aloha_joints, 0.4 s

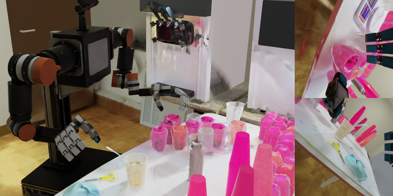R joints 86 -86 29 69 -97 -130 -31, 278 -477 138, 78 0 -62, 1 100 2, 141, tips -102 -34 150, -162 -199 128, -134 -218 125, -105 -237 123. L joints -88 -106 156 -90 -77 -58 71, 491 44 145, 22 -53 -82, 92 39 -1, 78, tips -102 53 142, -120 149 144, -92 164 142, -60 173 138. Camera 981 -1682 862, -32 88 -34, 94 34 0
[-1.544, -1.856, 2.729, -1.572, -1.347, -1.009, 1.245, 0.54, -0.102, 0.053, 0.142, -0.120, 0.149, 0.144, -0.092, 0.164, 0.142, -0.060, 0.173, 0.138, 1.507, -1.502, 0.508, 1.207, -1.698, -2.272, -0.550, 0.99, -0.102, -0.034, 0.150, -0.162, -0.199, 0.128, -0.134, -0.218, 0.125, -0.105, -0.237, 0.123]

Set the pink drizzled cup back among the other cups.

done
